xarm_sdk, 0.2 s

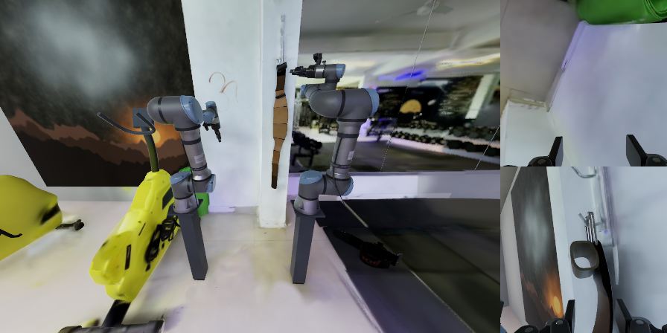R 438 -336 1489, 55 82 15, 83 -54 -11, 41. L 494 263 1009, 42 0 -91, 82 43 38, 60. Camera -751 -82 1202, 94 5 -34, 5 -100 -2
right.set_servo_cartesian([437.6, -336.4, 1489.5, -37.7, -79.3, -85.8])
right.set_gripper_position(393)
left.set_servo_cartesian([494.2, 262.9, 1008.9, 157.2, 10.2, 113.3])
left.set_gripper_position(586)

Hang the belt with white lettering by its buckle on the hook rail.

right.set_servo_cartesian([432.6, -341.1, 1487.3, -38.5, -79.3, -85.2])
right.set_gripper_position(391)
left.set_servo_cartesian([494.2, 262.8, 1008.8, 157.1, 10.2, 113.3])
left.set_gripper_position(581)
